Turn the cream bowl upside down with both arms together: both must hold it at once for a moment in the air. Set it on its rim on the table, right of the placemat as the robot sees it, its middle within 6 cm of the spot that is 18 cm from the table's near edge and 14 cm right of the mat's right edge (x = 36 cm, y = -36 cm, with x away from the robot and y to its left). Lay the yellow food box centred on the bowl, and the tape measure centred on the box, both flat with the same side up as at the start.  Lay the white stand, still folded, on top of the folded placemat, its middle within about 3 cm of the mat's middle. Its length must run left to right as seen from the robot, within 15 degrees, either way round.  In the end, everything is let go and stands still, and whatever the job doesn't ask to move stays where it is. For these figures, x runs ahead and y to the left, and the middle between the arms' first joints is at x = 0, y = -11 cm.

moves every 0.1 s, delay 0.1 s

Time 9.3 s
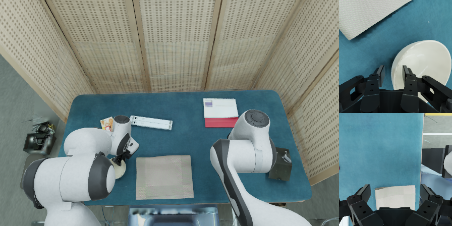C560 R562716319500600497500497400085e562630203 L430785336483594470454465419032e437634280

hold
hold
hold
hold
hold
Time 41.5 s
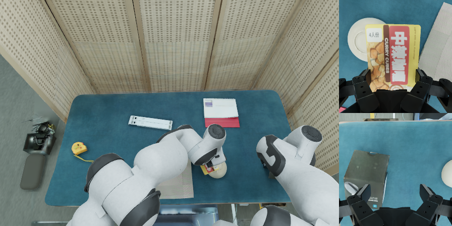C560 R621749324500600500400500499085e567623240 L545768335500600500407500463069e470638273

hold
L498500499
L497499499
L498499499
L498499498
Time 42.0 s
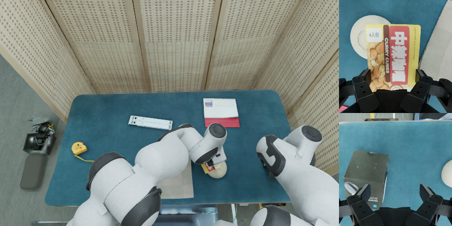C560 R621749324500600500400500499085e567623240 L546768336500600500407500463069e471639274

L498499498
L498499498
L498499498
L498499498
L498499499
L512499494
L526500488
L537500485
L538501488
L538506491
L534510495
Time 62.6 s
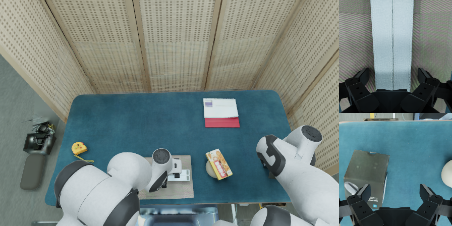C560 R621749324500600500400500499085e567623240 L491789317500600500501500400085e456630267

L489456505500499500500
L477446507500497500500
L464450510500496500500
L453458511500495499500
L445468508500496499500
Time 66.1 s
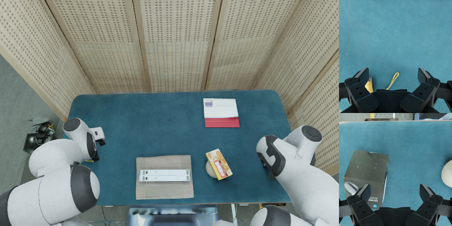C560 R621749324500600500400500499085e567623240 L394770347496600501541502409085e431629268

L466497513499496496500
L462497514499495496500
L469497512499497496500
L468499513500497495500
L469500514500497495500
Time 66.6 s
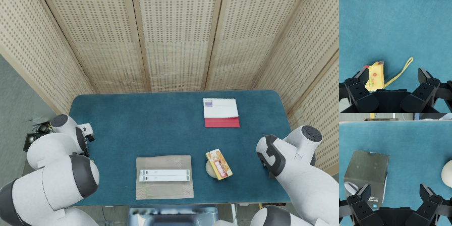C560 R621749324500600500400500499085e567623240 L381770350495600500546502411085e428632274

L469501514500496495500
L471501514500497495500
L481500511500498495500
L488503509500499494500
L495506508501499494500
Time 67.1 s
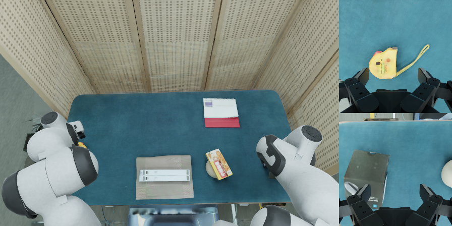C560 R621749324500600500400500499085e567623240 L368772354495600499551502414085e426636281

L498507507501500494500
L500507506501500494500
L500506506502500494500
L500505507502500494500
L500504507502500495500
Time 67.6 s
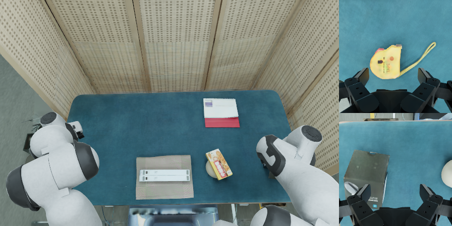C560 R621749324500600500400500499085e567623240 L366776354495600498552501415085e424639285

L500503507503500495500
L501501508503501495500
L502499507503501495500
L503497507503501495500
L504496507503501495500
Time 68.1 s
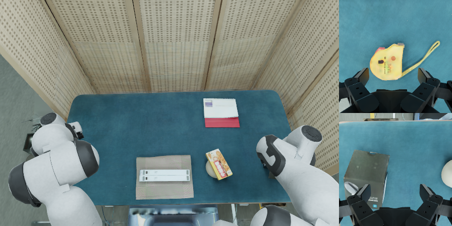C560 R621749324500600500400500499085e567623240 L364779354496600497552500415085e423641287

L504495506503501495500
L505495506503501495500
L504495504503501495500
L503495502502500496500
L503496499
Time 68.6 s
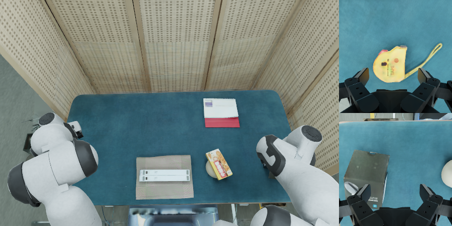C560 R621749324500600500400500499085e567623240 L365778356499600500552501415085e423641287

L503496498
L504496499
L504496499
L503497499
L502498498
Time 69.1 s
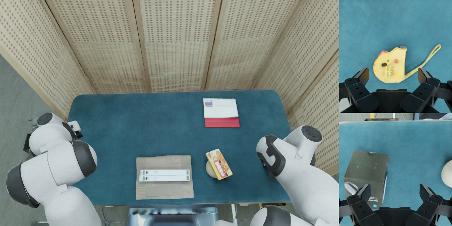C560 R621749324500600500400500499085e567623240 L365778357500600500552500415085e422641287

L501499498
L501500497
L501501497
L501501497
L500501498
L500500498
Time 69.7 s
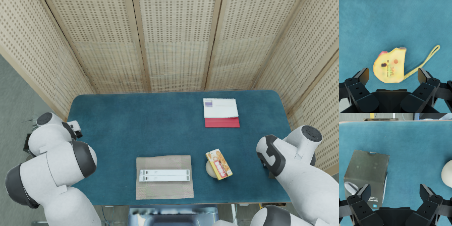C560 R621749324500600500400500499085e567623240 L365777356501600500552500415085e422640287

hold
hold
hold
hold
L494502506500506501500
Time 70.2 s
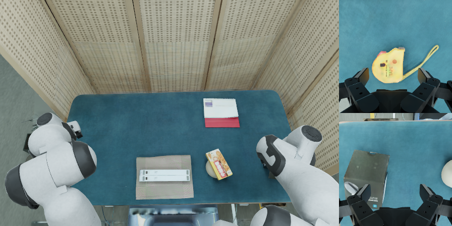C560 R621749324500600500400500499085e567623240 L366777356501600500552500415085e422640286

L490505512500512501500
L490513512500511501500
L490519512500508501500
L491521510499504501500
L492524510
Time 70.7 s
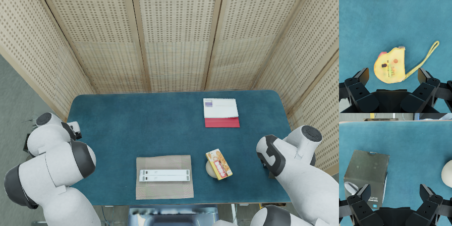C560 R621749324500600500400500499085e567623240 L365778356501600501544500410085e421640287

L493524510
L493523511
L493520510
L493519510
L493518510
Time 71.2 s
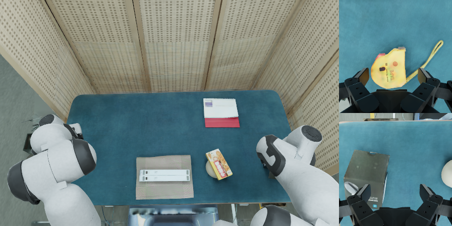C560 R621749324500600500400500499085e567623240 L365783356501600500543499410085e420643289

L493519510
L493519510
L493516510
L493514510
L493511510
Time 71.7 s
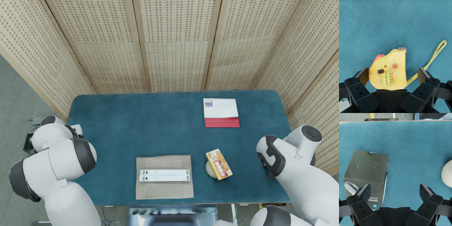C560 R621749324500600500400500499085e567623240 L365785356501600500543499410085e420644291

L493510510
L494510510
L494510509
L496508506
L498505503
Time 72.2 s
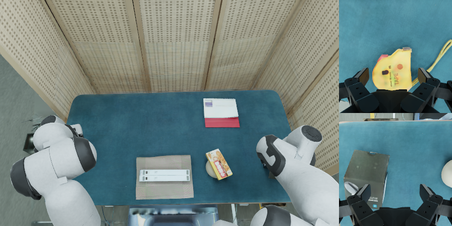C560 R621749324500600500400500499085e567623240 L364787358500600500543500410085e419646293

hold
L500498500
L501496499
L501496499
L501497498
L501497498
L501497498
L502497498
L502497498
L502497498
L502498498
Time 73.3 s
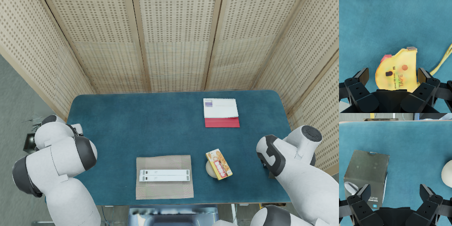C560 R621749324500600500400500499085e567623240 L363789359500600500543500409085e418648294

L502499497
L502500497
L502500497
L502500497
hold
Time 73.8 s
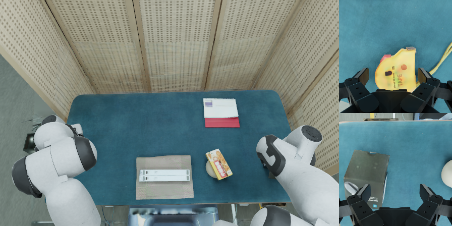C560 R621749324500600500400500499085e567623240 L363788359500600500543500410085e419647294

hold
L500499500500500500460
L500500501500500500460
L500500501500500500460
L500500501500500500460
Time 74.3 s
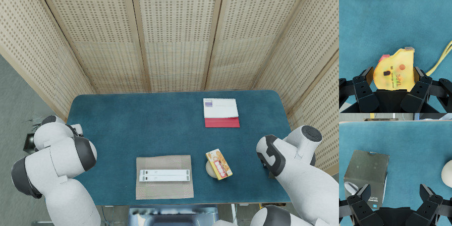C560 R621749324500600500400500499085e567623240 L363788358500600500543500410064e419647293

L500501501500500500460
L500501501500500500460
L500487501500500500460
L500473501
L503451500
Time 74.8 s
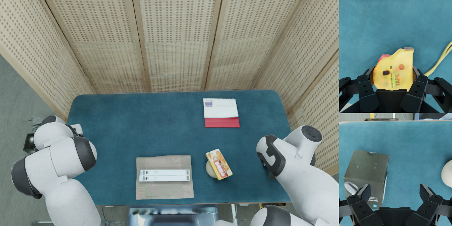C560 R621749324500600500400500499085e567623240 L363787359500600500543500410059e419646292

L506434498
L519437494
L532448490
L542462487
L536478486498499502490
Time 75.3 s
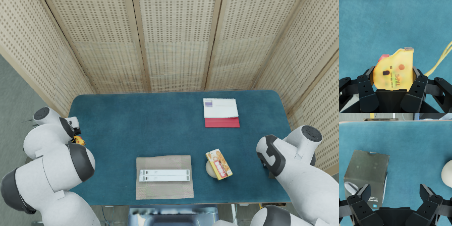C560 R621749324500600500400500499085e567623240 L368769360502600502542501409059e423637282

L537486486498499503490
L536490486498499503490
L539490487498498503490
L531490490499498503490
L533491491500498503490
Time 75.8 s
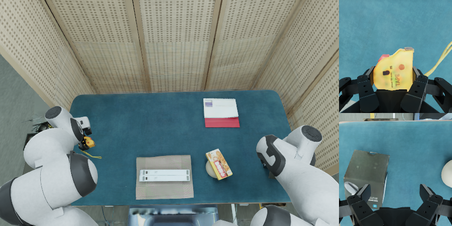C560 R621749324500600500400500499085e567623240 L385765356503600500541499409059e428631274

L535492492500498504490
L539493492501498504490
L533493494501499504490
L535494494501499503490
L535493494501499503490
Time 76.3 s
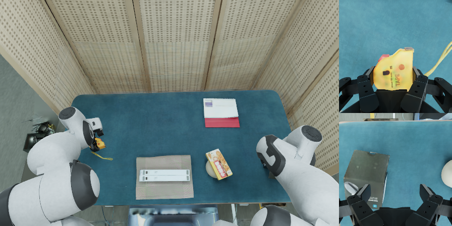C560 R621749324500600500400500499085e567623240 L400764354503600499541498409059e431628268

L539494493501498503490
L531494495502498504490
L533494495502498504490
L535494495502499503490
L540494494502499503490
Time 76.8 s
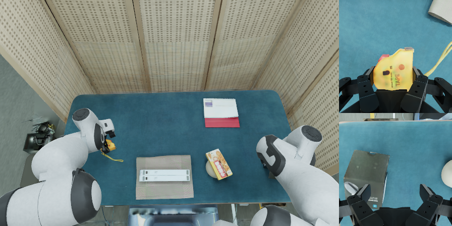C560 R621749324500600500400500499085e567623240 L414763351503600499541498409059e433627263

L532494496502499503490
L533494496502498503490
L535493496502498503490
L539494496502498503490
L532494497502498503490
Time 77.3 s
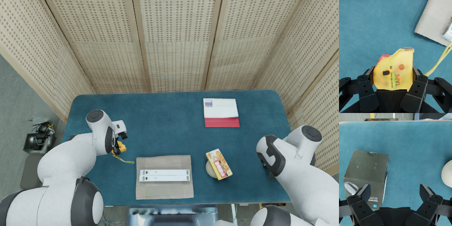C560 R621749324500600500400500499085e567623240 L429763349503600498541497409059e435626260

L534494497502499503490
L535494497503499503490
L539494496503498503490
L531494497503498503490
L533494497502498503490
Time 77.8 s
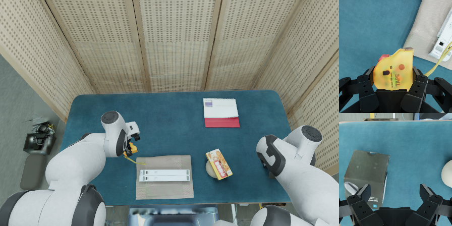C560 R621749324500600500400500499085e567623240 L445762347503600498541497409059e438625258

L535494497502499503490
L540495497503499503490
L532495498502499503490
L534495497502498503490
L535495498503498503490
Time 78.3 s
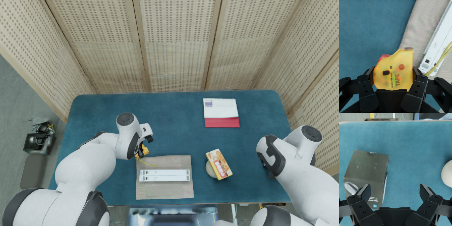C560 R621749324500600500400500499085e567623240 L460762344502600498541497409059e440625257

L540494498503498502490
L533494500503498502490
L535494501503498502490
L538494502502498502490
L543493503502498502490
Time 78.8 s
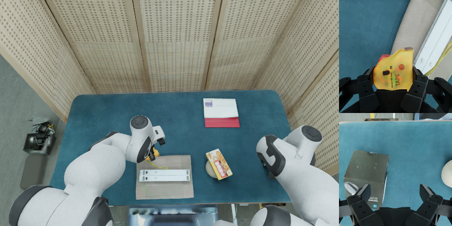C560 R621749324500600500400500499085e567623240 L473762341502600498541498409059e443625256

L537494504502498502490
L539496504502498502490
L540498504501498502490
L544499503501498502490
L538501505500498503490
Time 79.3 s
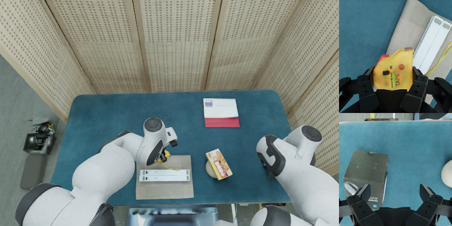C560 R621749324500600500400500499085e567623240 L488759338502600500541499409059e445625255

L540502505500498503490
L542502505500498503490
L547502505500498503490
L539503506500498503490
L541503506500498503490
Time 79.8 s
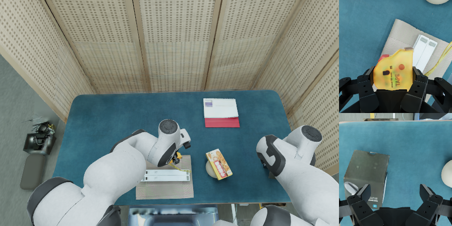C560 R621749324500600500400500499085e567623240 L504758336503600500541499409059e450626257

L542503506500498503490
L546503505500498503490
L539503506501499503490
L542503506501499504490
L544503505501498504490
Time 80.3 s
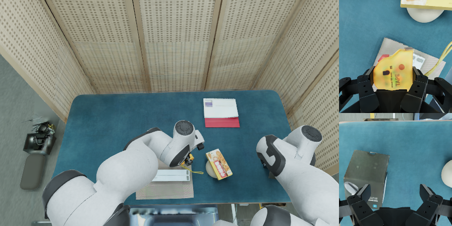C560 R621749324500600500400500499085e567623240 L517758334503600500541498409059e454628260

L549502505501498503490
L541503506501498503490
L542504506501498503490
L544504506501498503490
L548504505501498503490
